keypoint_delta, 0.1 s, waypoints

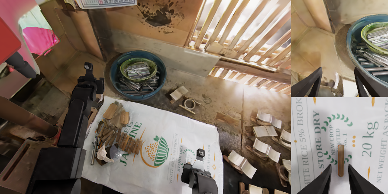R 207 671 4, 9 96 26, 95 0 -30, 29. L -240 511 394, -6 52 85, 99 13 -1, 57. Base. Camera 726, 1 87 50, 100 -1 0

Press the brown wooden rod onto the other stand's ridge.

R501510500505500500496500502 L500501500504500500495498501 B500500500
